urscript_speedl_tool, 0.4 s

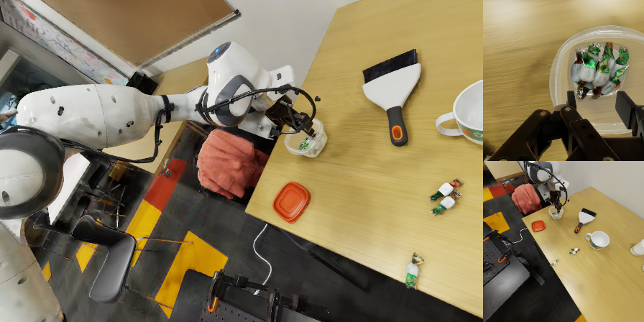R -246 544 539, 2 100 1, -69 0 72, 46. Camera 631, -54 59 60, 74 67 0

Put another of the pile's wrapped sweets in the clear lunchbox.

speedl(in_tool([0.059, -0.122, -0.034, 0.01, 0.00, -0.15]), a=5)
rq_move(121)
